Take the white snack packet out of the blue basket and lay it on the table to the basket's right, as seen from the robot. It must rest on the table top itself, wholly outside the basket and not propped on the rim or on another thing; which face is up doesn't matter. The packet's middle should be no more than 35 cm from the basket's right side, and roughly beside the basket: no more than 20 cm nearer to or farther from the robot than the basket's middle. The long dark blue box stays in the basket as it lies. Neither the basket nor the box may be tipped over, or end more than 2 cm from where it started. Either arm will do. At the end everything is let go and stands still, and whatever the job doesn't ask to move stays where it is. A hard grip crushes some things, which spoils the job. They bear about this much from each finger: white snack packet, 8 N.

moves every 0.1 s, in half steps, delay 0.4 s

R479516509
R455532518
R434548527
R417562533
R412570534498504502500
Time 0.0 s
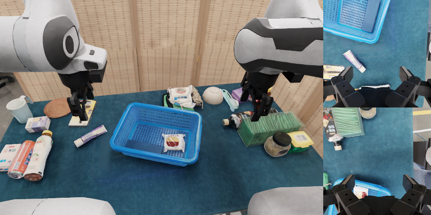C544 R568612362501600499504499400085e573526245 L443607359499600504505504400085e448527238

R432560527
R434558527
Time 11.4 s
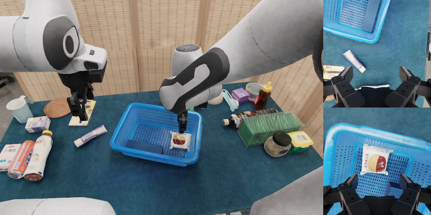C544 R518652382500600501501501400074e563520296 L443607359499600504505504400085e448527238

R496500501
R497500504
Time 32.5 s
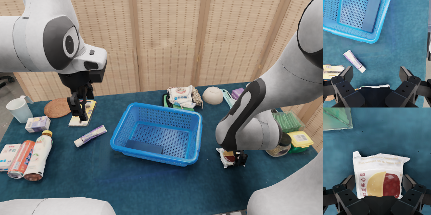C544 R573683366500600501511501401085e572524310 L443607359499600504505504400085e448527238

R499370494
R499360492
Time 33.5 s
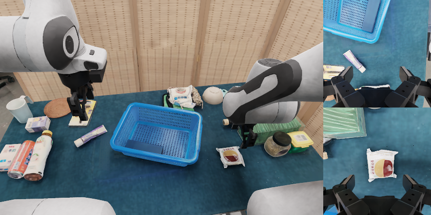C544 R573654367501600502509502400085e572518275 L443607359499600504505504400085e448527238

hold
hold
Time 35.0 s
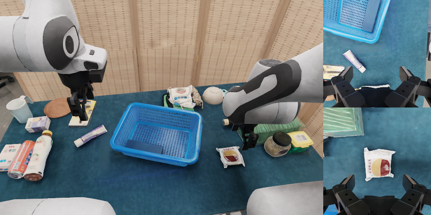C544 R573655366500600500511500401085e571518275 L443607359499600504505504400085e448527238

hold
hold
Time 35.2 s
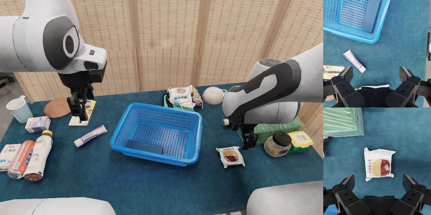C544 R573655366500600500511500401085e571518275 L443607359499600504505504400085e448527238

hold
hold
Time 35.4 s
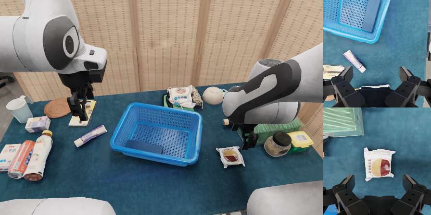C544 R573655366500600500511500401085e571518275 L443607359499600504505504400085e448527238

hold
hold
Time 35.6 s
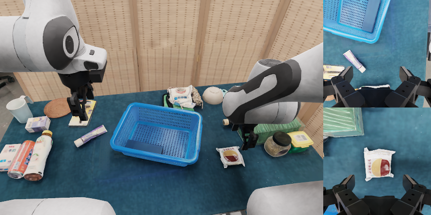C544 R573655366500600500511500401085e571518275 L443607359499600504505504400085e448527238

hold
hold
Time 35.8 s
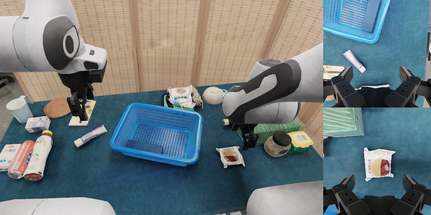C544 R573655366500600500511500401085e571518275 L443607359499600504505504400085e448527238

hold
hold
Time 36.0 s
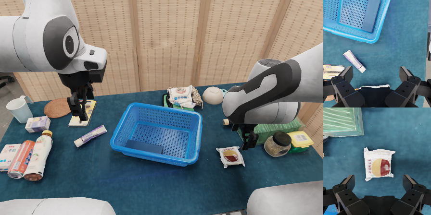C544 R573655366500600500511500401085e571518275 L443607359499600504505504400085e448527238

done
